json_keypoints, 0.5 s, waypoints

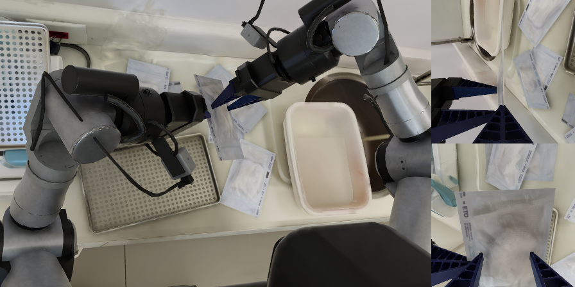R 412 -54 202, -10 51 -85, 16 -84 -52, 53. L 383 -12 214, 15 -84 -51, -10 50 -86, 1. Camera 142 222 852, 26 -35 -90, -9 -94 34
{"right": {"points": [424.0, -115.1, 304.0, 405.9, -22.9, 220.9, 417.5, -84.2, 182.6]}, "left": {"points": [364.7, 89.0, 275.2, 381.6, -7.0, 204.4, 383.7, -17.7, 222.6]}}

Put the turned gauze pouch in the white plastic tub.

{"right": {"points": [423.2, -114.0, 303.1, 408.0, -39.7, 208.8, 413.4, -66.8, 192.1]}, "left": {"points": [365.0, 88.8, 276.2, 380.7, -0.7, 194.2, 385.2, -24.8, 235.4]}}
